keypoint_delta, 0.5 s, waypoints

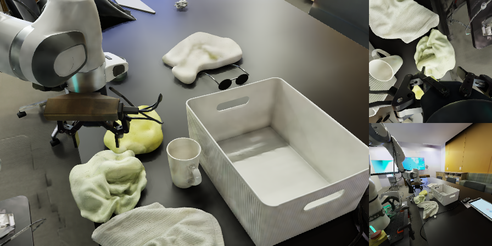R -197 553 634, -1 100 1, -100 -1 -1, 89. Camera 695, 0 61 79, 100 0 0

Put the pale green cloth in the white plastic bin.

R502608501503500500503502499
